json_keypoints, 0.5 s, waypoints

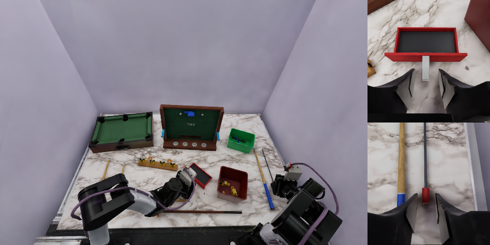R 242 -479 25, 82 -5 -57, -7 -100 0, 34. L 256 -50 26, 67 -64 -39, -69 -72 0, 41. Camera -96 -5 840, 68 -2 -73, -2 -100 1
{"right": {"points": [144.0, -472.0, 93.3, 244.1, -451.6, 24.9, 240.4, -505.5, 24.8]}, "left": {"points": [175.6, 26.8, 72.2, 234.8, -71.7, 25.9, 276.9, -27.3, 25.9]}}

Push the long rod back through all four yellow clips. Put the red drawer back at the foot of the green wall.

{"right": {"points": [142.4, -471.3, 91.3, 241.4, -450.8, 21.4, 237.9, -504.5, 21.3]}, "left": {"points": [175.6, 26.4, 72.7, 234.2, -72.7, 26.9, 277.0, -28.2, 27.1]}}
